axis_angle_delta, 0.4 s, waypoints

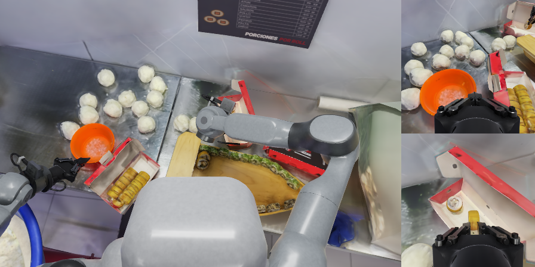R 591 -160 85, 47 -27 -84, -49 -87 1, 15. L 409 345 146, 61 -46 -64, -60 -80 0, 0. Camera -22 -46 1253, 43 1 -90, 0 -100 -1

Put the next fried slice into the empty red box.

right position: 0.9 -0.9 -1.9; rotation: -0.64 -0.56 0.53 0.2; gripper: 1.3
left position: 0.0 0.0 0.0
